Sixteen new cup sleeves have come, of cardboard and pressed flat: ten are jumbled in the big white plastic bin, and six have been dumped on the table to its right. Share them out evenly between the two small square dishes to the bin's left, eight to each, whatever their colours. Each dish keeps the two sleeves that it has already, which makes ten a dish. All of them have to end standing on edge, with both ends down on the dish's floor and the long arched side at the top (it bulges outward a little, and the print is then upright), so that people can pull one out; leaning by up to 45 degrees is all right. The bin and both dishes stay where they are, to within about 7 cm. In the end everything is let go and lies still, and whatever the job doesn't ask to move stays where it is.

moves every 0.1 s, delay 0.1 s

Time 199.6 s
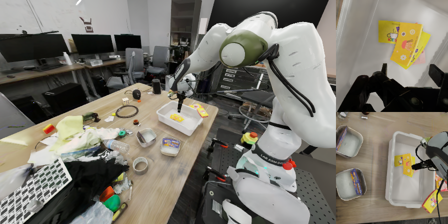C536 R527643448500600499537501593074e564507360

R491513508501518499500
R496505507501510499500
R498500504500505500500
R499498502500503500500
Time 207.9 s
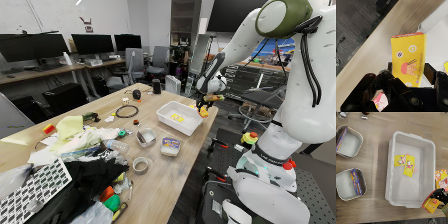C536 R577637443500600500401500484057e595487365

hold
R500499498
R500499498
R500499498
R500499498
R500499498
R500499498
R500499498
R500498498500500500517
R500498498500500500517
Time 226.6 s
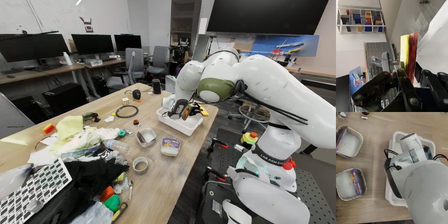C536 R576635442594530514470595496017e548531355

R499499499
hold
hold
hold
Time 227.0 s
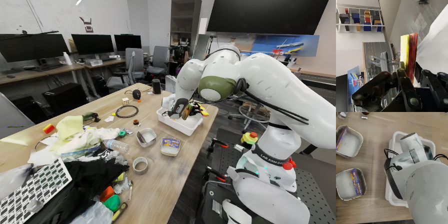C536 R576635442594531514469595495017e548530355

hold
R499496501
R498493501
R495484499500499501490
R492476497500498502490
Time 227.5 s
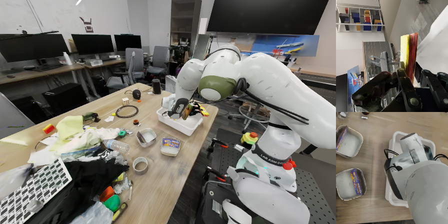C536 R575634442594531515469595494017e549528354

R487470491499496508490
R483467485498493513490
R478471475495489522490
R476476466492485529490
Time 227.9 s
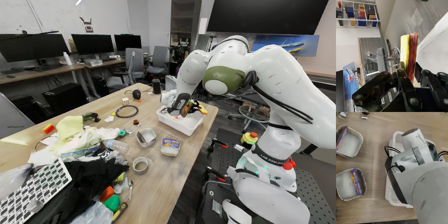C536 R568627440587544523457590489017e556514349

R475480458489483534490
R476483453486482537490
R477484450483482537490
R476485450481481537490
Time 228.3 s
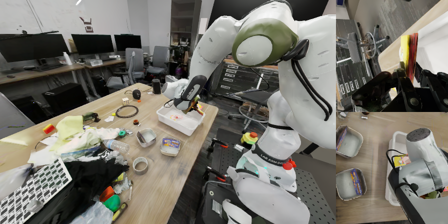C536 R557623429560574530434567467017e574493344

R471486447481479535490
R466487445482478533490
R458490439484475530490
R451493435487472528490
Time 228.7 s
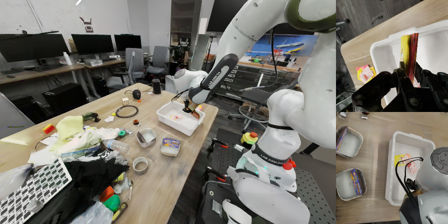C536 R545621412524593526429535439017e595480343

R445496432489471526490
R442498431490470524490
R441499432489470522490
R439500433488470521490
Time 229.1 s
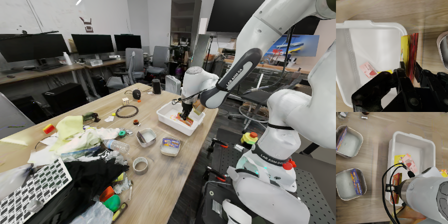C536 R526621389491598516448510415017e604477341

R443506441489473519490
R447512449490475517490
R457521463492480513490e451513485
R463531472494483510490e443518490
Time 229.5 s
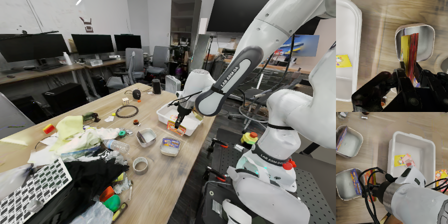C536 R515620374475597503466494406017e601477338

R471535484496488507490e443519495
R476537493498492505490e445520499
R481532501499496502490e454518502
R485524507
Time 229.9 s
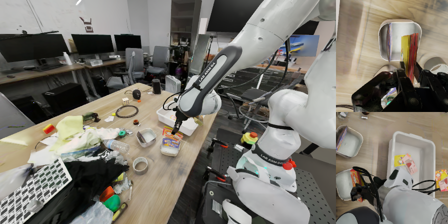C536 R511627367470595496479489403017e593480336

R488515511
R489508511500503501490
R490506510500503501490
R491505509500503501490
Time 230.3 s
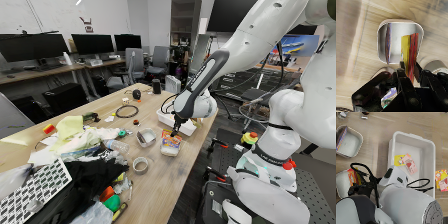C536 R509629368470595496479489403017e589481337

R493506508
R495505506
R497504503
R499502501
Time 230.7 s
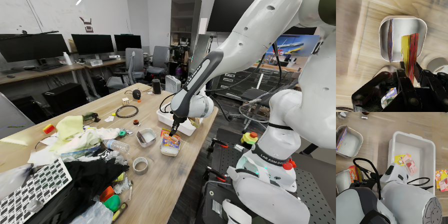C536 R508630370470595497477489403017e587482337

hold
R501498499
R501498499
R501498499
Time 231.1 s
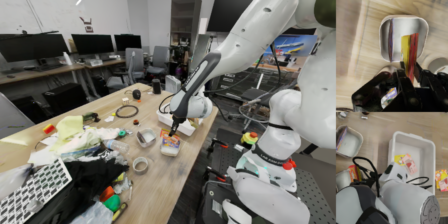C536 R508631370470595497477489403017e586483337

R501498499
R501498499
R501498499
R501498499
R501498499
R501501499
R502505498
R502514498
R503523498
R502528499
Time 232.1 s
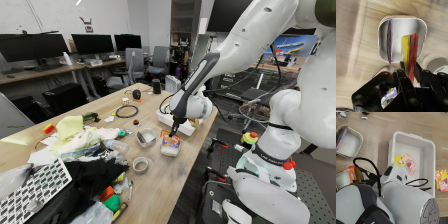C536 R509632368468595496477489403017e585483338

R499530501
R497528502
R497525502
R499519502
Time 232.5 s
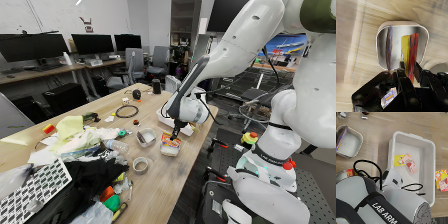C536 R510639367469595496477489403017e580486339

R502515501
R505511501
R506508501501500498490
R504507501500500496490
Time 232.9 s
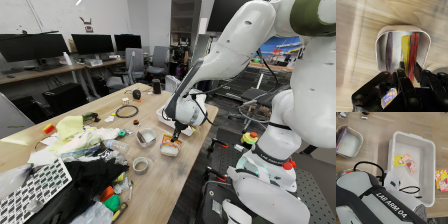C536 R512641367469595496477489403017e578487340

R504507501500500494490
R503508500499500491490
R503509499497500489490
R502510496496500488490
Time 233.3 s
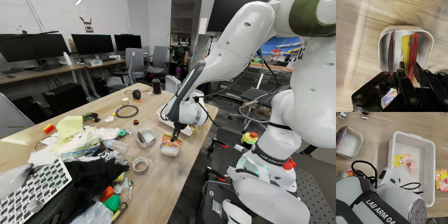C536 R511642368475597495479490403017e578488339

R503510496496500487490
R502511497497501486490
R499513499497501486490
R496516501498501488490
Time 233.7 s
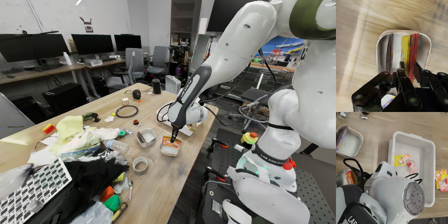C536 R511642367485599492479489403017e576488336

R494520502498501489490
R495523503499501491490
R496526503500501493490
R498524503501501494490
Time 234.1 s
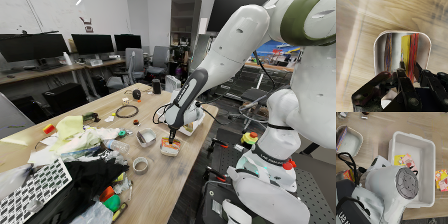C536 R509646367491599490478488403017e573491335

R499521501500501495490
R499515500500501496490
R499510499500502497490
R499507500
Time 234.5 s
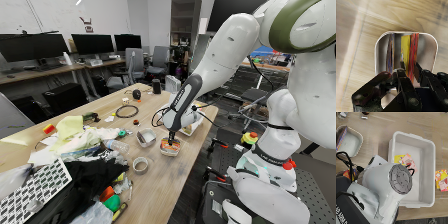C536 R509650367493599491479489403017e569493335

R499506500
R499506500
R500506499
R500506499
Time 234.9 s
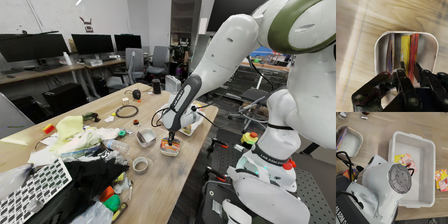C536 R509651367493599491477489403017e569494335

R500504499
R500502500
R501502500
R502502500
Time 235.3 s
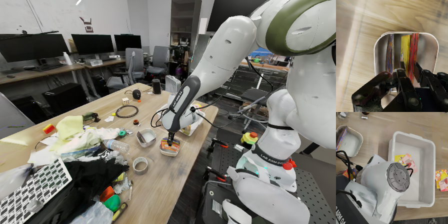C536 R508651367494599491476489404017e568495334

R502502500
R502502500
R502502501
R502502501
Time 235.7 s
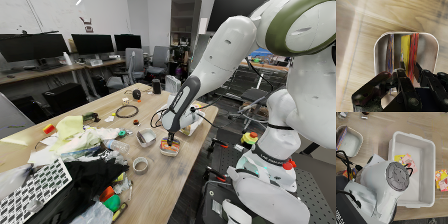C536 R508651367494599491476490403017e568495334

R502501500
R502501500
R502501500
R502503500500500500514
R502504500
R501506500500500500505
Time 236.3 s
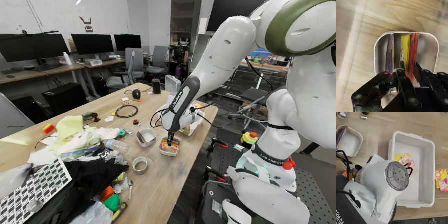C536 R509652367495599491476490403025e567495334

R499505500
R496500499
R494496499500500503505
R494492499500500503505
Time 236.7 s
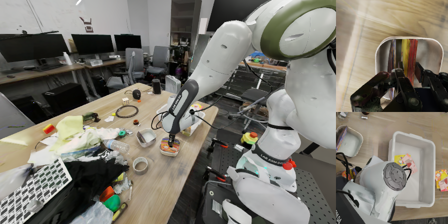C536 R510654367497600491476491403023e566496334

R494490500
R494484500
R495478501
R495469501
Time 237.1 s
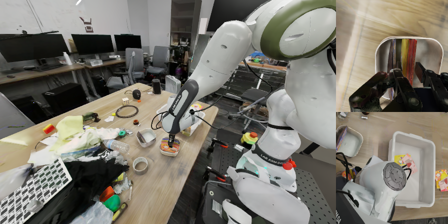C536 R510653368497600492477491403027e567495334

R497461501
R499451500501501501500
R502444499503502499500
R506444507504512498500
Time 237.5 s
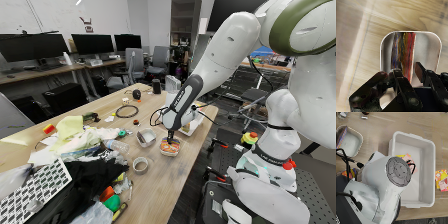C536 R508645371499600495477495403027e571492332

R509446513505521498500
R514459532503537499511
R518472547501550500511
R520484562499561501516
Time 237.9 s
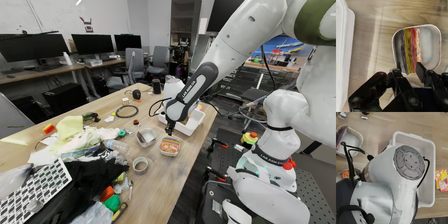C536 R511633380501600502448502415038e577488330

R519491572499567502508
R514495576498571503515
R511499579499572503508
R509502580499573502514
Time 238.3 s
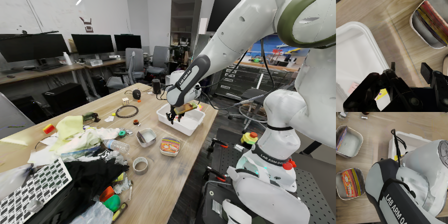C536 R518630404501600501405501470054e574490334

R508503580499573501508
R507506580499573501513e465535527
R506507581499573501507e466539532
R506517577499573502509
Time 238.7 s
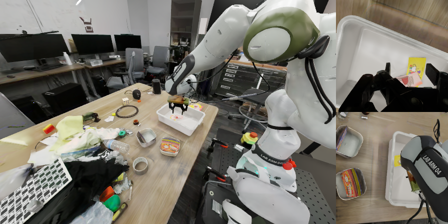C536 R523631428502600501410501544070e565498341

R505525574499573502500
R503536563499567502500
R501543553500561501500
R497540538500546502500
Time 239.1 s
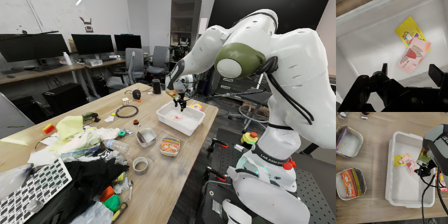C536 R528638448502600501461500592073e557511350

R494533526499534502500
R491520515499521503500
R490509509498512505500
R490501505498507506500
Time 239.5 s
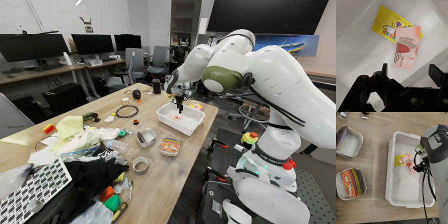C536 R529647454506600502485499599073e552521354

R491497502498505506500
R492497501498504506500
R492497501498503506500
R494497500498502505500
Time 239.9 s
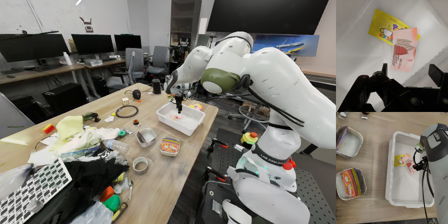C536 R527647455503600501489499599073e552522355

R496497500498501504500
R497497498499500503500
R498497497
R498498497
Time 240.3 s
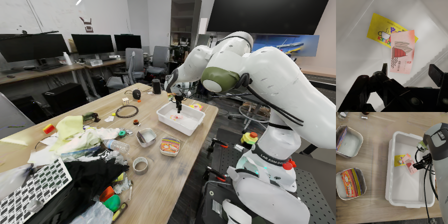C536 R526647455501600500490500600073e552522356

R500499497
R502500498
R504501498
R504501499
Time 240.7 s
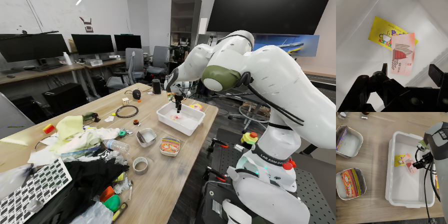C536 R526646455500600500489500599073e553521356

R503501499
hold
hold
hold
